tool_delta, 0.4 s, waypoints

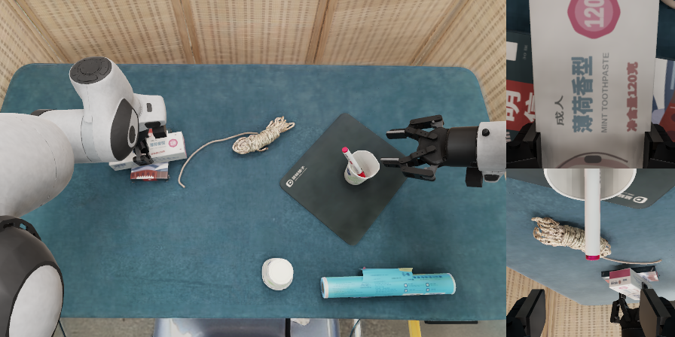R 291 659 297, -77 59 25, -31 0 -95, 55. L -272 810 360, 0 100 -1, 20 -1 -98, 50. Camera 857, 0 93 36, 100 0 0

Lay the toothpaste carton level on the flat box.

R501499500500500500499 L500498500500500500535
